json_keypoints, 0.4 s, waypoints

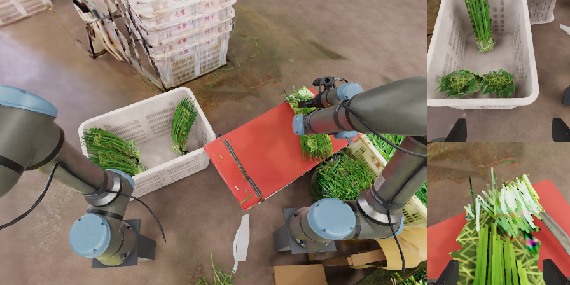R 544 -491 483, 53 5 -85, 6 -100 -1, 88. L 302 675 666, 20 -53 -82, -93 -36 0, 88. Camera -119 -15 1387, 48 -1 -88, -7 -100 -2
{"right": {"points": [481.2, -496.8, 585.0, 540.9, -437.7, 483.8, 547.7, -545.1, 482.3]}, "left": {"points": [277.3, 738.9, 764.7, 251.4, 656.2, 665.7, 352.0, 694.5, 665.9]}}

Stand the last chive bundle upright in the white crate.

{"right": {"points": [517.9, -492.3, 528.2, 578.0, -434.1, 426.7, 584.8, -541.5, 426.2]}, "left": {"points": [277.4, 738.9, 764.7, 251.6, 656.0, 665.9, 352.1, 694.3, 666.1]}}
